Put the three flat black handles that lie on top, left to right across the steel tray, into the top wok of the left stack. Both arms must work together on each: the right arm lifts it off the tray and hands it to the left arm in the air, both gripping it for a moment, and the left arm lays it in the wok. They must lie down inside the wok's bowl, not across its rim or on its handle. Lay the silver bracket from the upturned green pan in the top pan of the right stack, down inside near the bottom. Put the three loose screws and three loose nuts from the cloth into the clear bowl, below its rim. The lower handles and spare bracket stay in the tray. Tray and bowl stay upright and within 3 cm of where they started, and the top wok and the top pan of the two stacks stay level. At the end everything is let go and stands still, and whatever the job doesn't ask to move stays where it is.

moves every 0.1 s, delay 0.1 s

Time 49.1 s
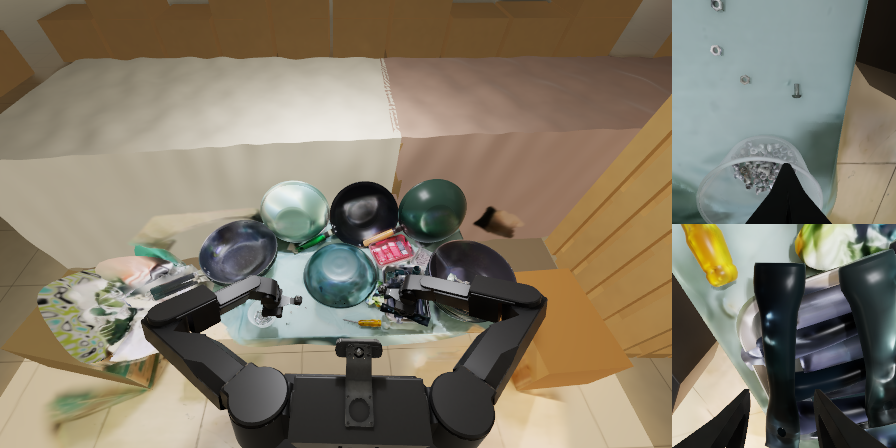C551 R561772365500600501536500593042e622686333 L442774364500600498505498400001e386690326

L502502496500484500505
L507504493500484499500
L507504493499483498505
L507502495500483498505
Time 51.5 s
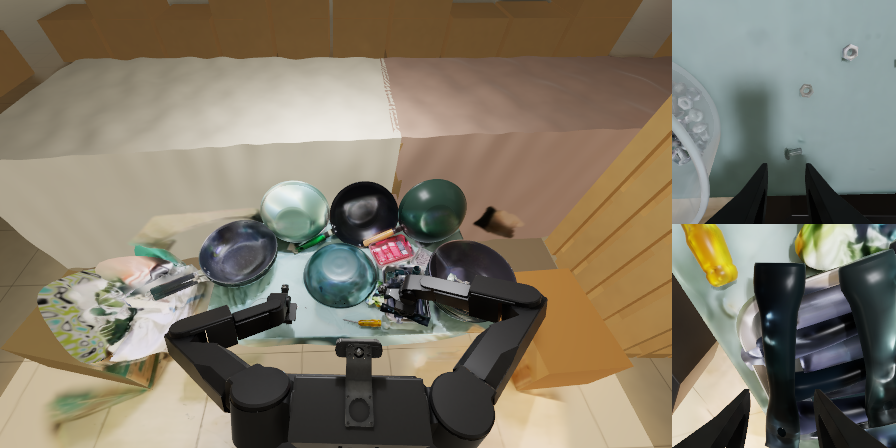C551 R561772365500600501536500593042e622686333 L449787360500600501600500497024e391712325

L502508501
L502505501
L502505501
L502506502
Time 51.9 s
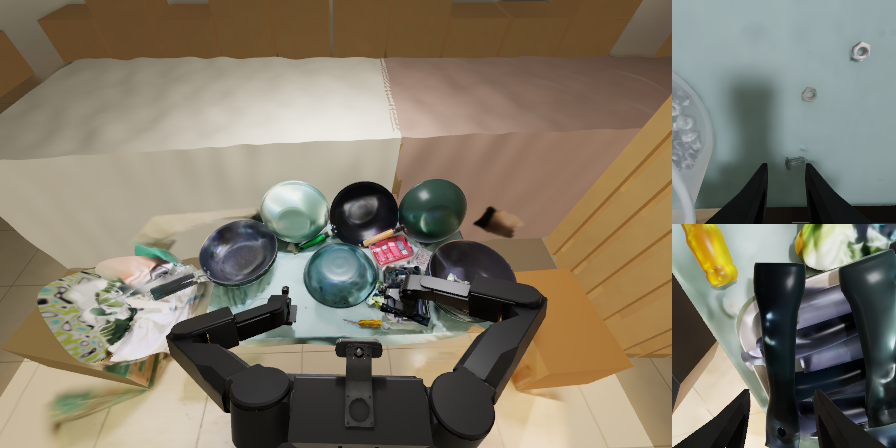C551 R561772365500600501536500593042e622686333 L449790360500600501600500497024e392714325

L502506501
L502503501
L502501501
L502501501
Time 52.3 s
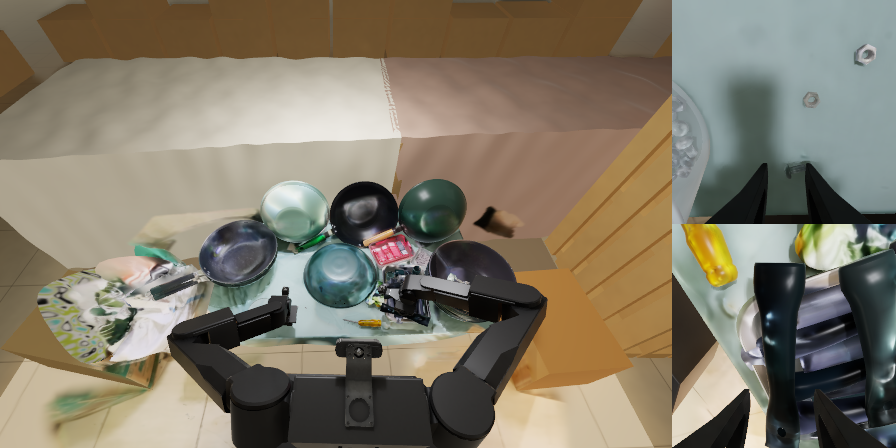C551 R561772365500600501536500593042e622686333 L449791360500600501600500497024e392714325

L502501501
L502501501
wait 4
L500497500
L499493500
L501492502500497500507
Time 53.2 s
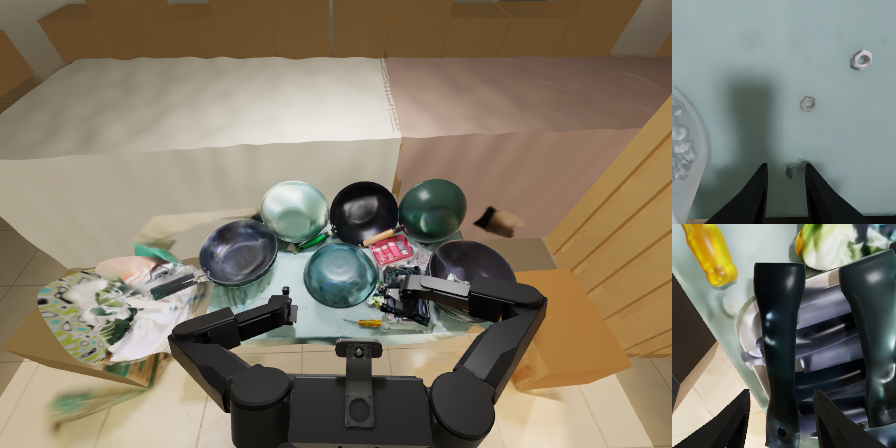C551 R561772365500600501536500593042e622686333 L449791361500600501600500498024e392715325

L503492504501494500507
L506494505502495499500
L507496504502496499500
L503500500
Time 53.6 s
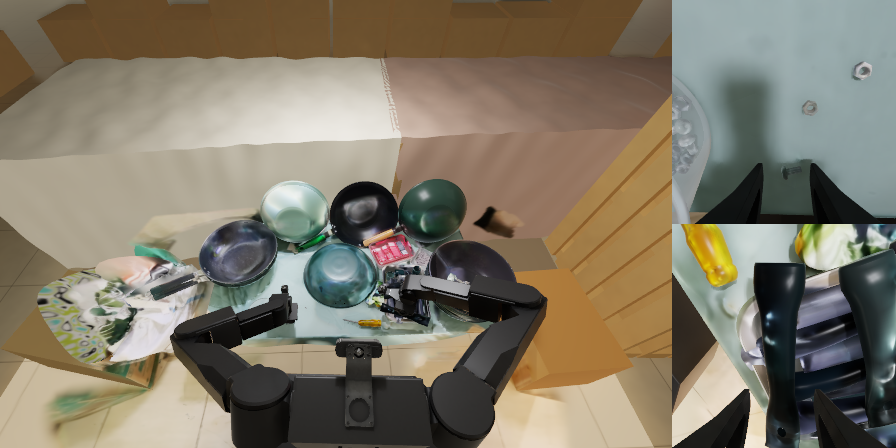C551 R561772365500600501536500593042e622686333 L450790362499600501600501506030e393716325

L502502498
L501502500
L500502501
hold
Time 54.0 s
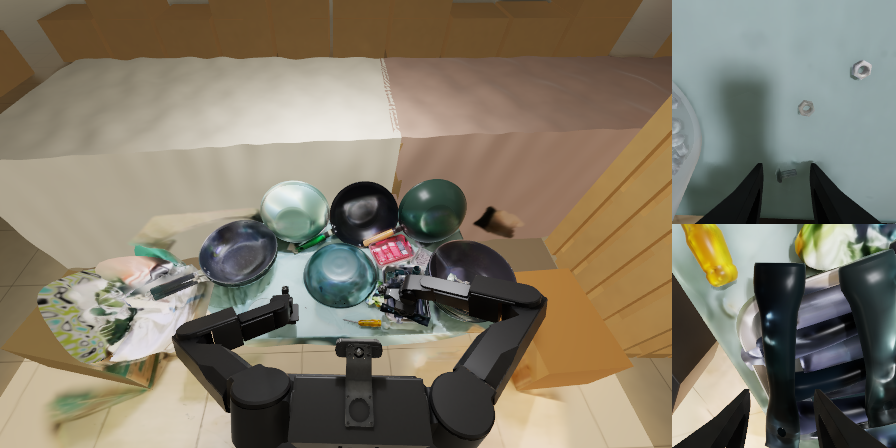C551 R561772365500600501536500593042e622686333 L451791361500600501600500506030e394717325

hold
L499498501
L499497501
L499498501
L499498501
L499498501
L500498501
L500498501
hold
L500500499
L500501498
L501501498
L501501498
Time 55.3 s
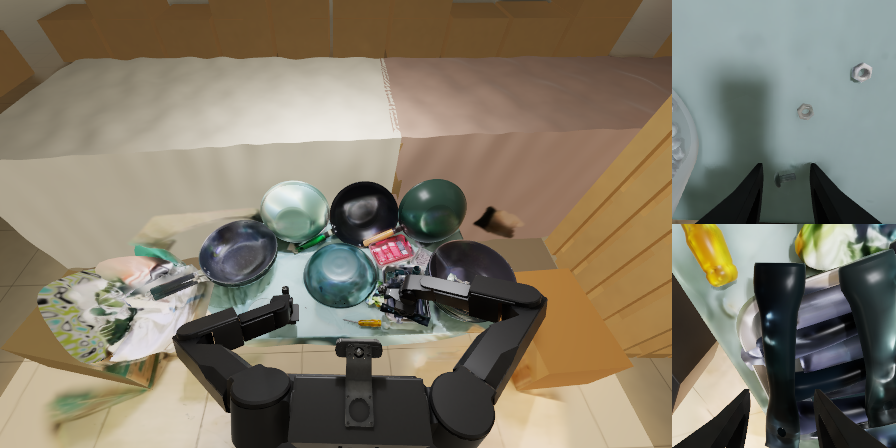C551 R561772365500600501536500593042e622686333 L451792362500600502600500506030e394717325

L501502498499501499469
L501501498499501499469
L499502498500500500484
L499501498500500501488
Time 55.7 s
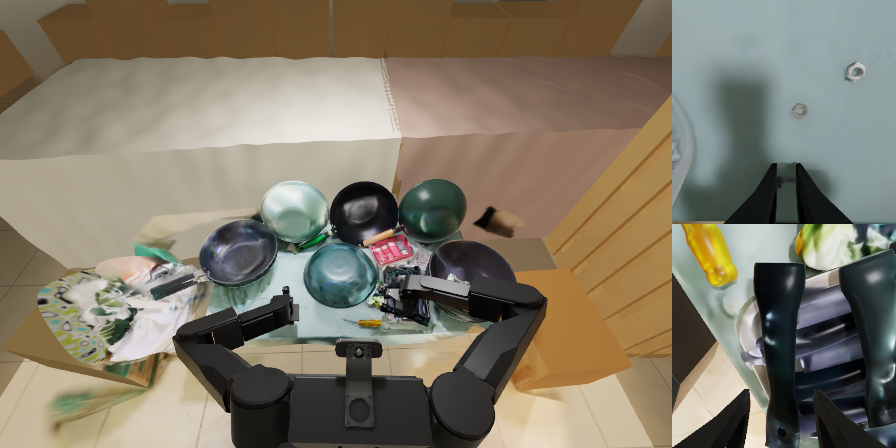C551 R561772365500600501536500593042e622686333 L451792362501600502600499506012e394717325

L498502498499500501488
L500502498499500500489
L499485500
L499469500
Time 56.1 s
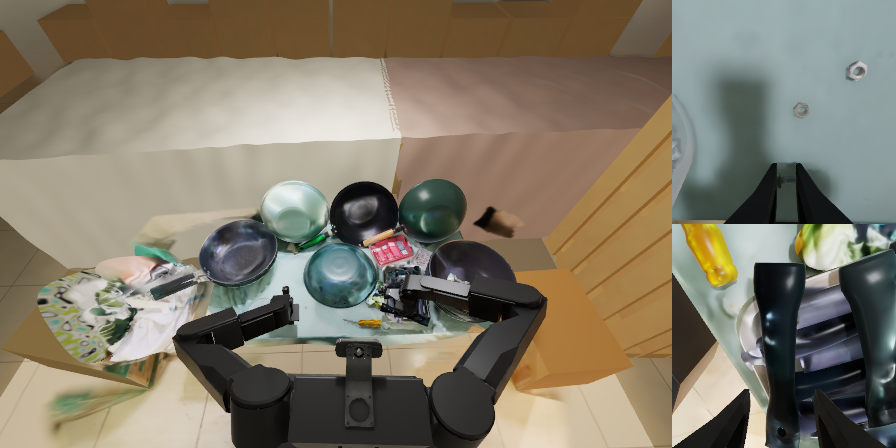C551 R561772365500600501536500593042e622686333 L451792361501600500600499507012e393716325

L495452505
L491445508504501500490
L487463506503508500490
L487482505502515500490
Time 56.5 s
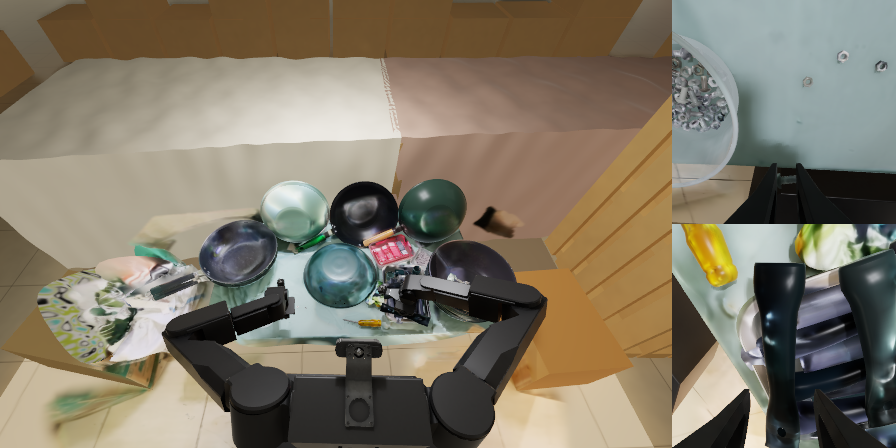C551 R561772365500600501536500593042e622686333 L448776362501600500600499504012e390708325

L482493503500516501490
L479493507502516502490
L474494511502515502490
L474497511501516502490
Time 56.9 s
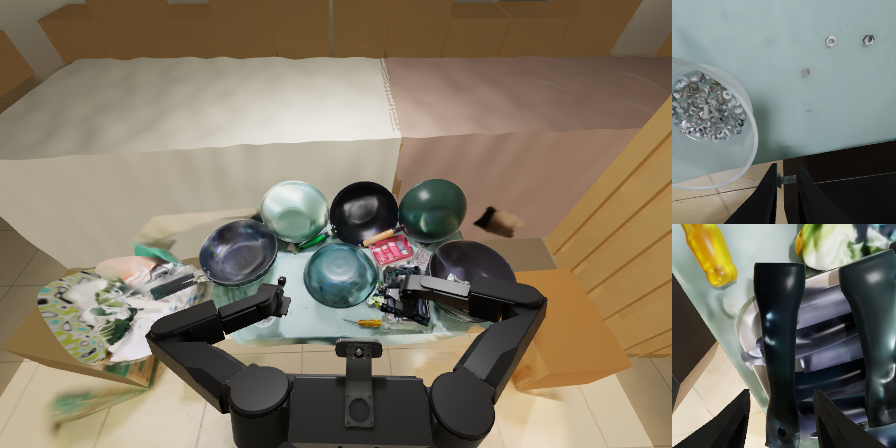C551 R561772365500600501536500593042e622686333 L444773362503600500597497477012e384700321

L471498512502514503490
L472498511501514502490
L474499511501515502490
L475501512502515503490
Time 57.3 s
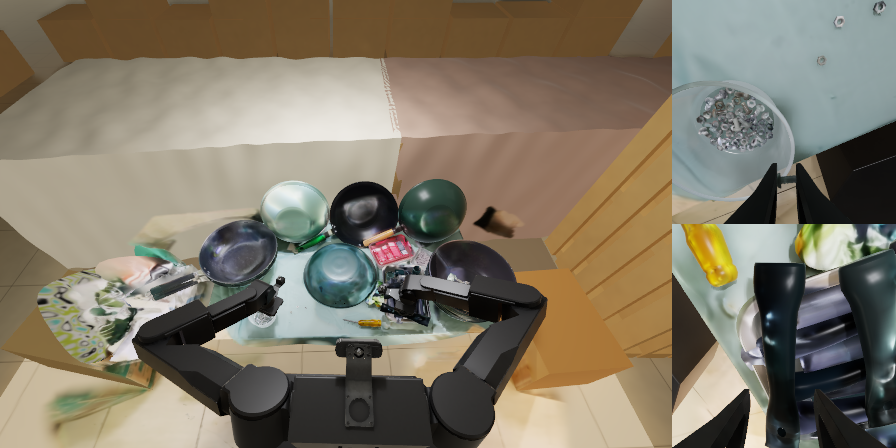C551 R561772365500600501536500593042e622686333 L437773364503600499587497451012e381695317

L478509510502509502490
L481514509501502502490
L483514506500500502490
L490514503
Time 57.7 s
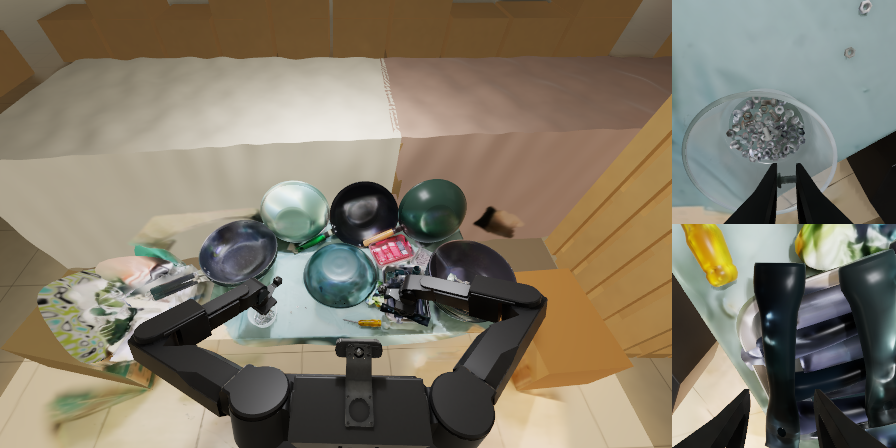C551 R561772365500600501536500593042e622686333 L431776367502600501580499440012e380694316

L494515500
L496514499
L498512500
L499510501
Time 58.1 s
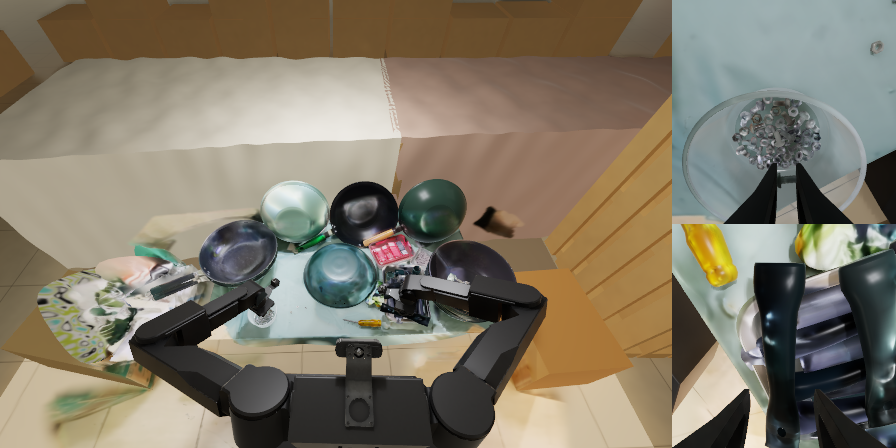C551 R561772365500600501536500593042e622686333 L428780368502600502581499441012e380695316

L499510501
L499511501
L499510500
L499507500
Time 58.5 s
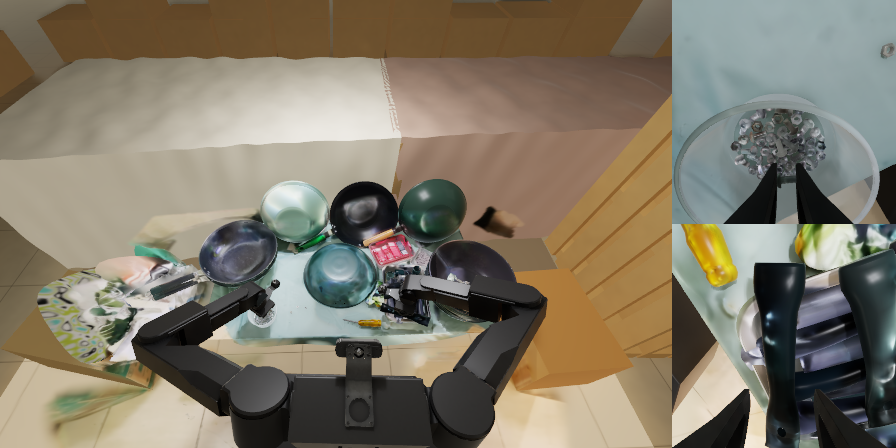C551 R561772365500600501536500593042e622686333 L428783368502600502581499441012e381696317

L499504500
L499503501
L500502501
L500502501
L500502501
L500502500
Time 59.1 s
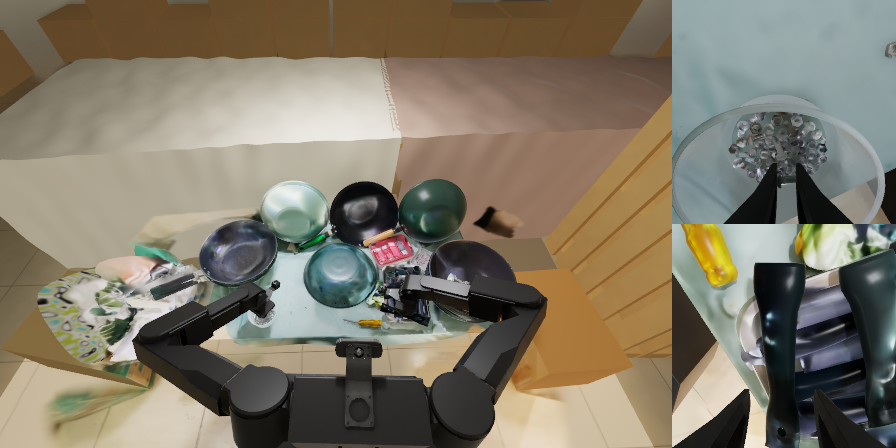C551 R561772365500600501536500593042e622686333 L428784368502600501581500441012e381696317

hold
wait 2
L500499500500500500514
L500498500500500500512
L502483501500500500509
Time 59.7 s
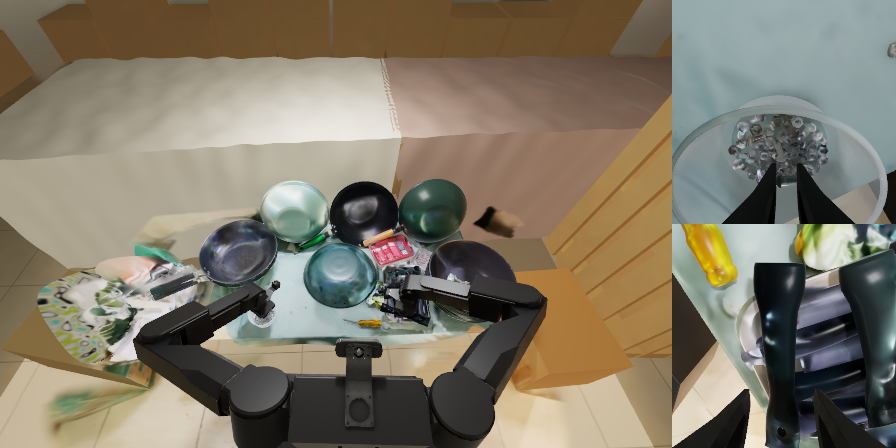C551 R561772365500600501536500593042e622686333 L428784368501600501581500441018e381696318

L503467501
L517461509502504499500
L524463515504505498500
L532479516503507498500
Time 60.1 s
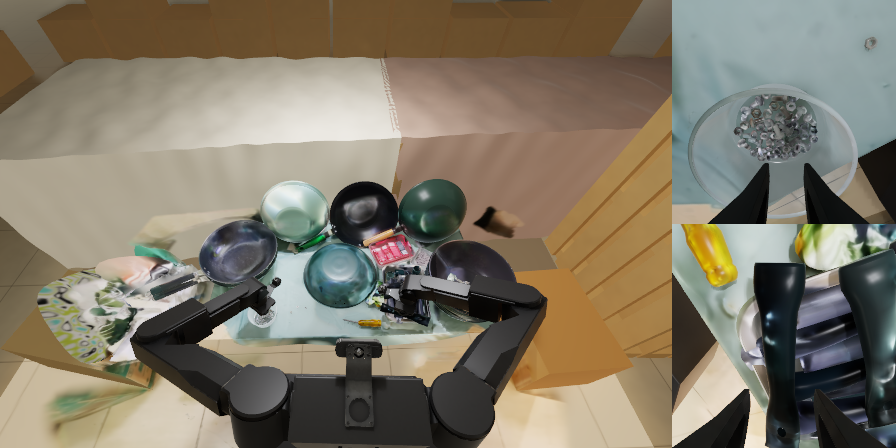C551 R561772365500600501536500593042e622686333 L429776368499600499580501440022e381694318

L539489515502509498500
L539496515501509498500
L533499516502509499500
L527506516502507500500
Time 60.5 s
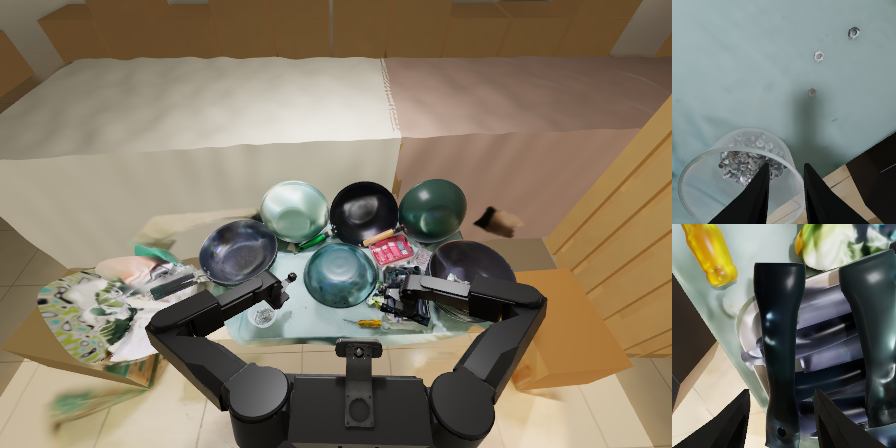C551 R561772365500600501536500593042e622686333 L444774372501600500572499431022e387696326

L525511515501505500500
L522516514501505500500
L518519511500505500500e519506519
L510515506e513502513
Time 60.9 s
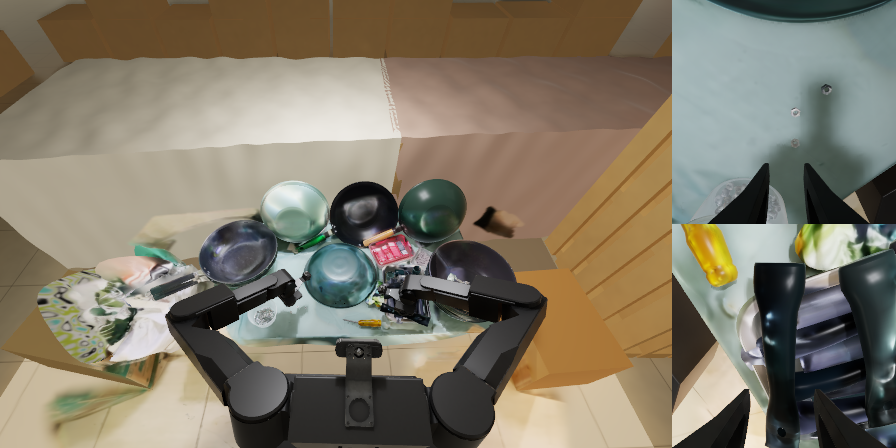C551 R561772365500600501536500593042e622686333 L455780377502600502565500424022e395700334

L504512505500501501505
L504508508501501500506
L505510505
L504508503500501500500
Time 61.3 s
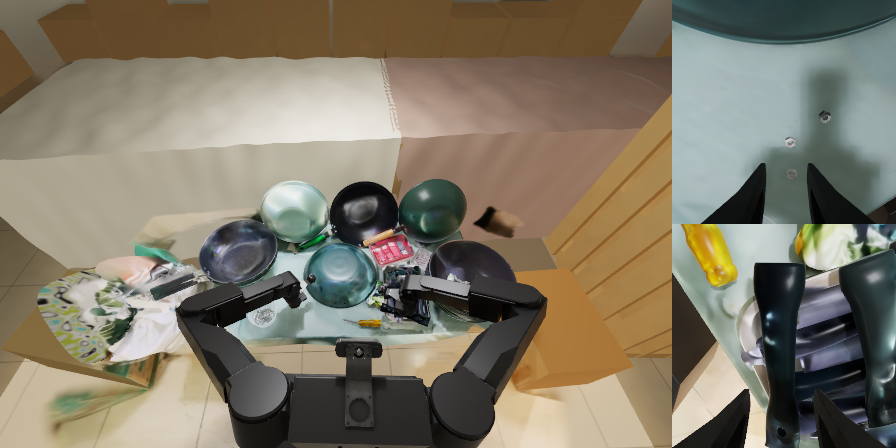C551 R561772365500600501536500593042e622686333 L458785378501600501563500422027e399702337

L501509500
L498509500
L499509499
L500508500
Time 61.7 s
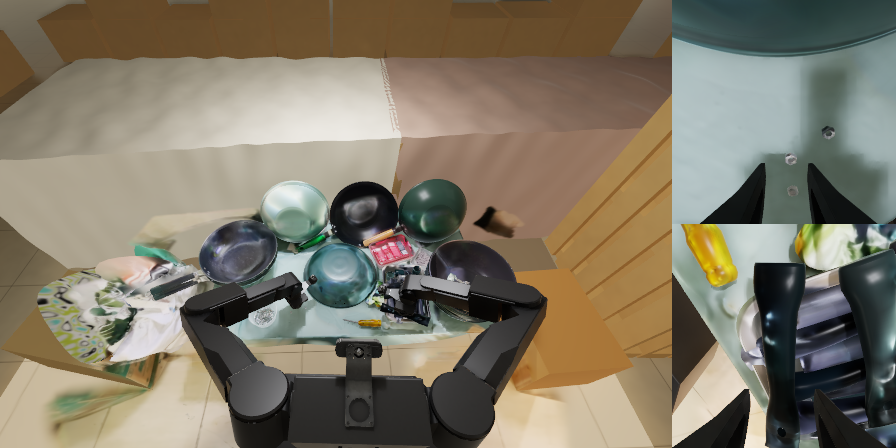C551 R561772365500600501536500593042e622686333 L458788379501600501563500422027e401704338

L500508500
L500508499
L499505499
L499502499
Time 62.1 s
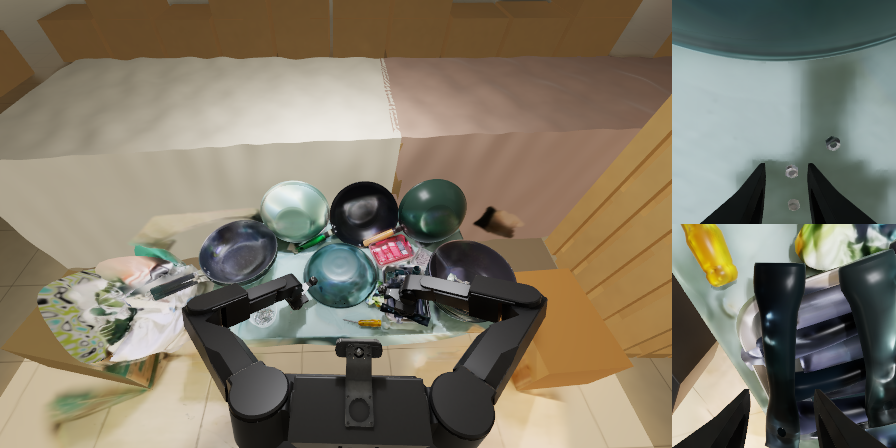C551 R561772365500600501536500593042e622686333 L458791379501600501563500422027e402705339

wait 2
L501501500
L501503499
L501502499
L500502498
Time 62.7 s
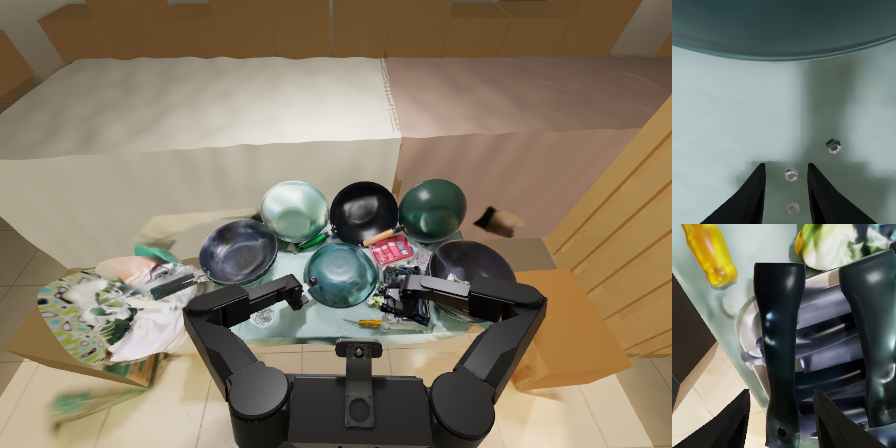C551 R561772365500600501536500593042e622686333 L459792379501600501562500422027e402706339

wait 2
L500501499
hold
L500500499500500500472
L500500499500500500472
L501500498500500500486
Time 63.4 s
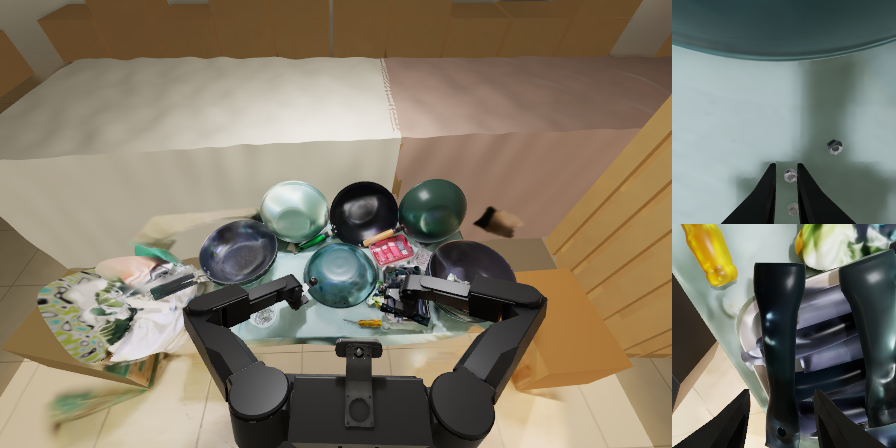C551 R561772365500600501536500593042e622686333 L458792379501600501563500422010e402706339

L501500498500500500494
L500501498500501500494
L500501499500500500494
L498485498
L496469497
L487456497
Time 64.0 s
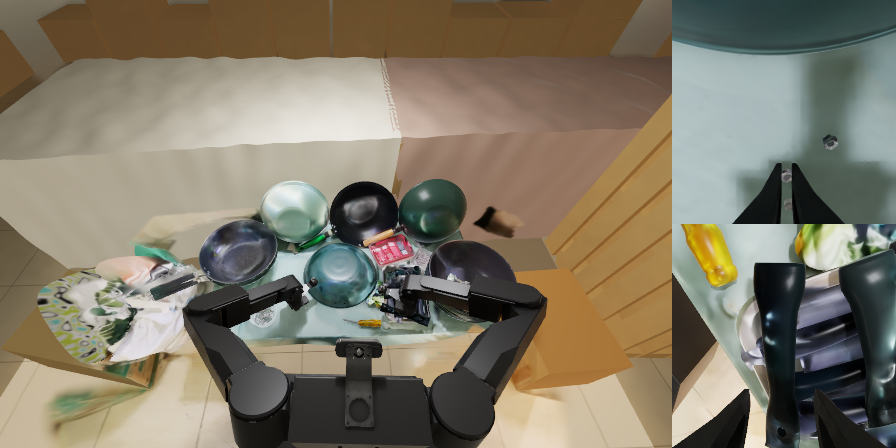C551 R561772365500600501536500593042e622686333 L458791377500600499562500422006e400704338

L475449502503500499494
L470459499503499499494
L472471496
L472480492
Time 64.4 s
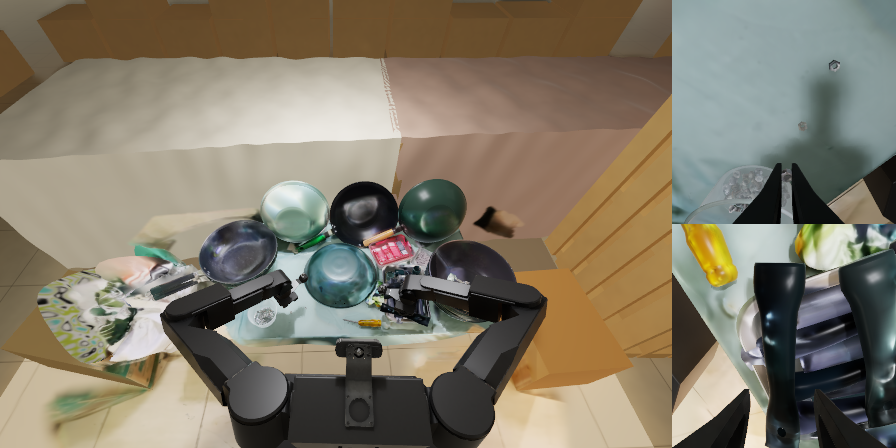C551 R561772365500600501536500593042e622686333 L448777374500600500562500422006e391696331

L470482494
L468487495
L468491495
L480493499
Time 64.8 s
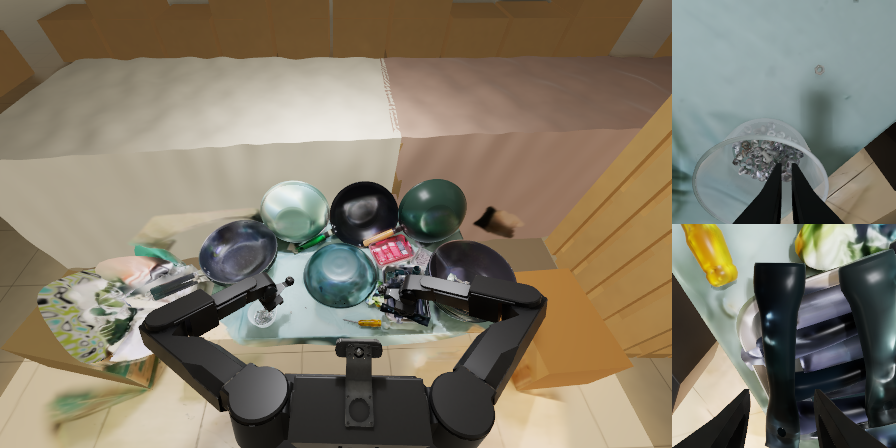C551 R561772365500600501536500593042e622686333 L436775370501600499562499421006e384692323

L485502501
L488510501
L485514499
L488516498
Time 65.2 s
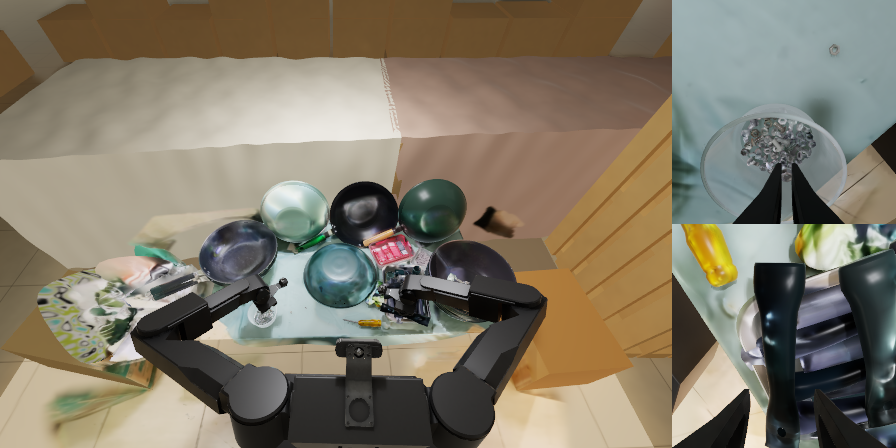C551 R561772365500600501536500593042e622686333 L432776369502600501561500421006e382691320

L491512501
L494509502
L495507502
L497507502
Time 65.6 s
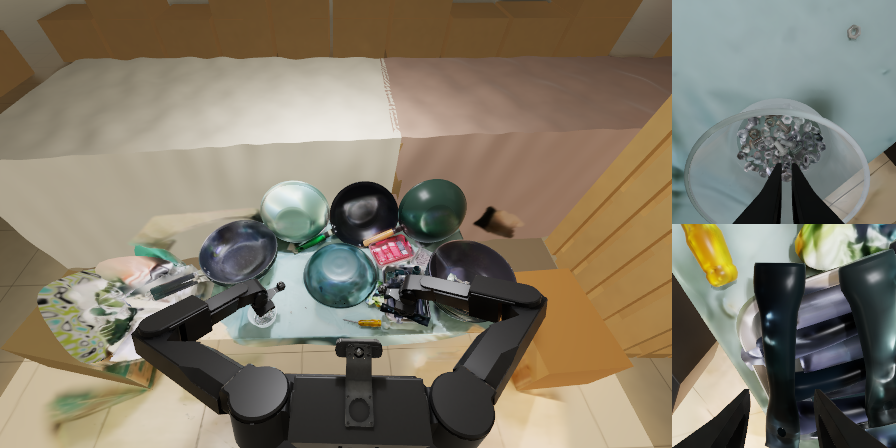C551 R561772365500600501536500593042e622686333 L429781368501600501562500422006e382693320

L498507503
L499507502
L498506503
L498504503
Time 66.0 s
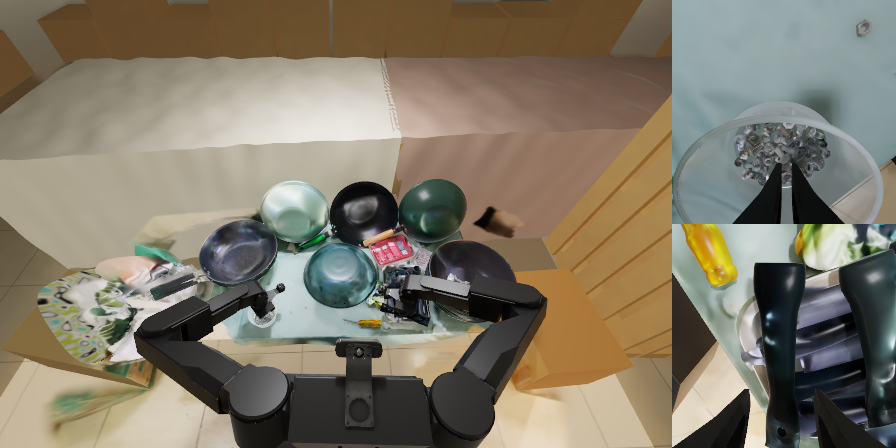C551 R561772365500600501536500593042e622686333 L428784368501600501563500422006e382694320

L499501503
L499500503
L499499503
L499499503
L499499503
L500499503
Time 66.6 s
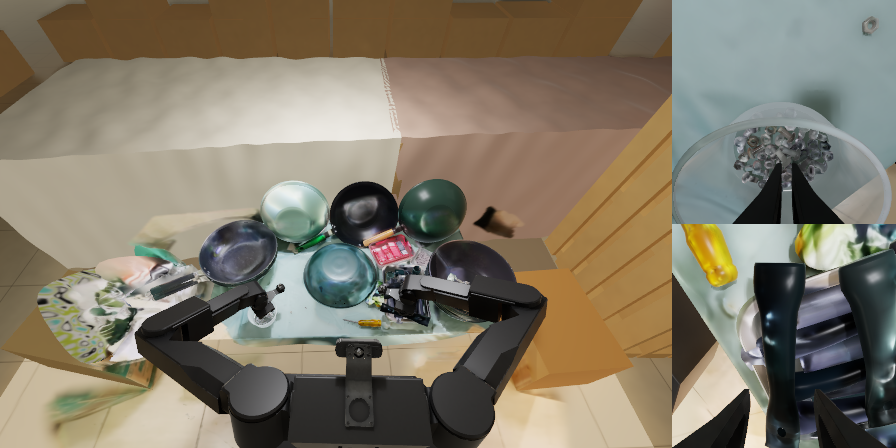C551 R561772365500600501536500593042e622686333 L428785369501600501563500422006e382694320

L500499502
L500499502
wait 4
L500498501500500500517
L500497500500500500517
L502483500500500500514
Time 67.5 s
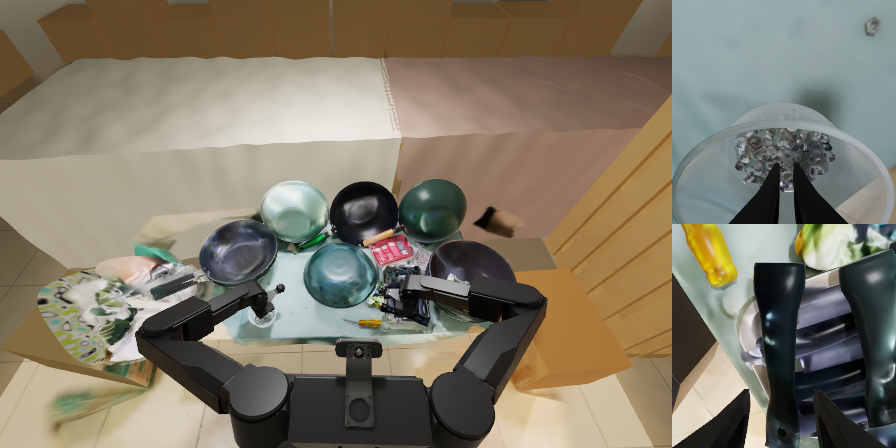C551 R561772365500600501536500593042e622686333 L428785369501600501563500422015e382694320

L503468500
L517462506502501498500
L523466507503500498500
L532481504
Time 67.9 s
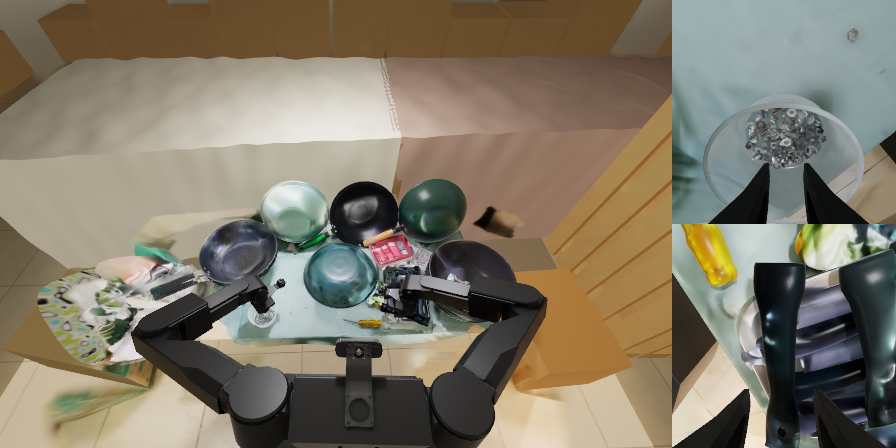C551 R561772365500600501536500593042e622686333 L430776370499600500564501423022e382691321

L538491504500503498500
L542496505500503498500
L539497506
L534503504
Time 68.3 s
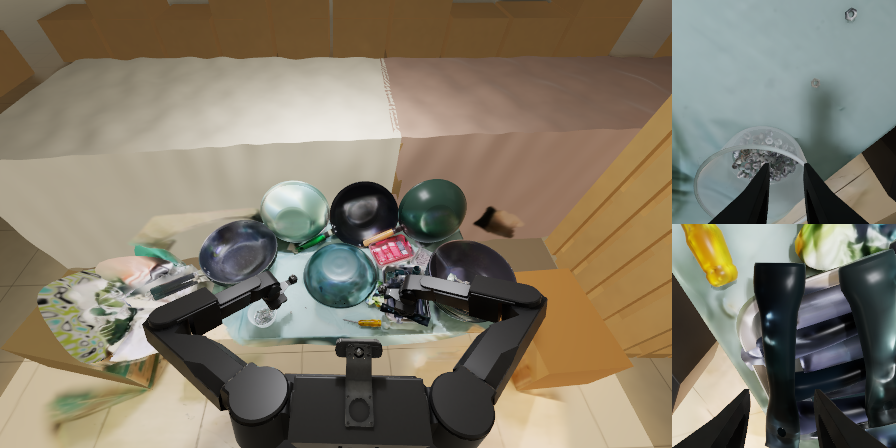C551 R561772365500600501536500593042e622686333 L442774372499600501563501423022e387693326

L531510503
L520521500499501499505
L508529497498501499505
L496525495
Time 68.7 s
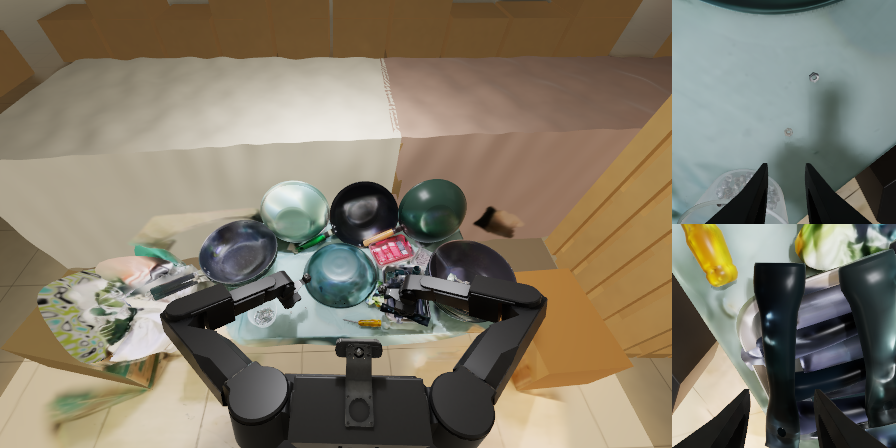C551 R561772365500600501536500593042e622686333 L454778374502600503561501421025e393697333

L494520497
L498517498
L500518496
L499514494
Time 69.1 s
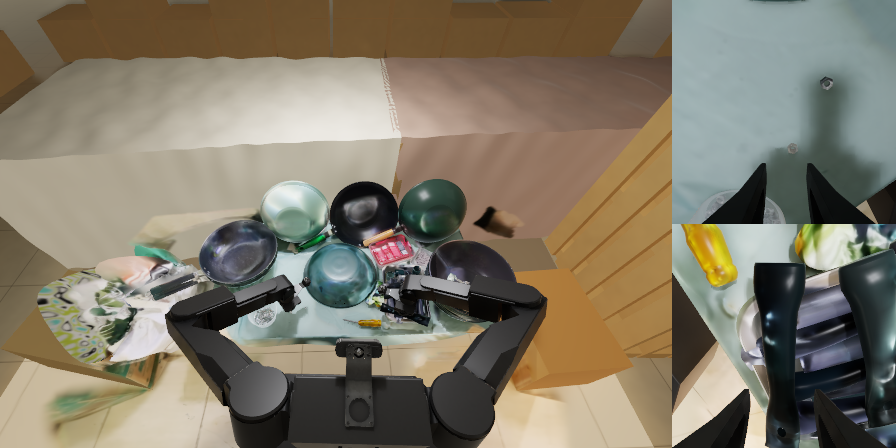C551 R561772365500600501536500593042e622686333 L453784374502600502562500422026e394700333

L498511496
L498510497
L499512496
L500512496
